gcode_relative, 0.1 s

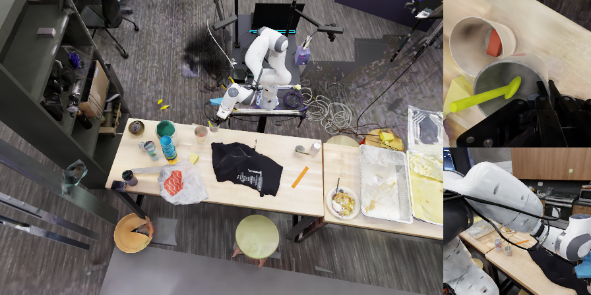R 323 -394 200, 5 -27 -96, -34 90 -27, 7. Camera 1412 -373 1897, -47 0 -88, 0 100 0

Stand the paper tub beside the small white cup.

G91 G1 X3.4 Y14.1 Z-0.6 A0.3 B0.1 C1.6 S7.5
